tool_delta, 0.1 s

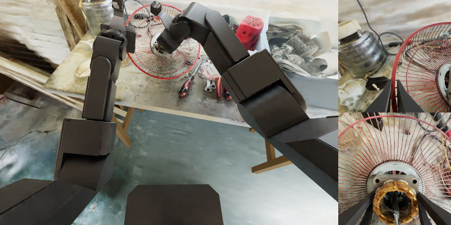R -15 357 513, -44 75 50, 55 -22 81, 61. L -152 308 507, 3 27 96, 97 22 -9, 9. Base. Camera 432, 0 87 50, 100 0 0

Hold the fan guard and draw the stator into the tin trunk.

R495498484502499501459 L498504499499500501491 B500500500
